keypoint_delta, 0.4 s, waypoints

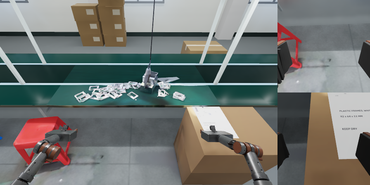R 469 788 498, 1 69 73, 100 0 -1, 72. L -461 787 501, -1 68 73, 100 3 -1, 72. Base. Camera 865, 0 66 75, 100 0 0

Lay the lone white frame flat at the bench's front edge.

R487484503516520481493520478 L513485504479517484503525467 B500500499
